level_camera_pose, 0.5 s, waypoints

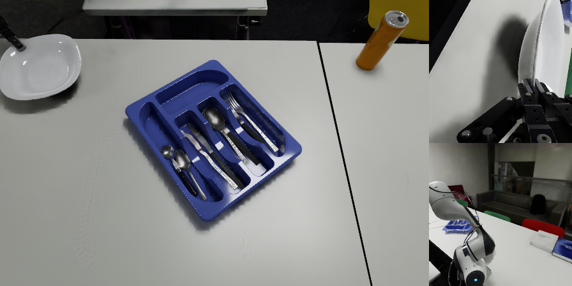R -531 557 577, 63 54 -56, 34 -84 -42, 7. Camera 610, 0 89 45, 100 -1 0
R367639394563554444534416458007

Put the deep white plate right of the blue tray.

R366643390563551441534414461000
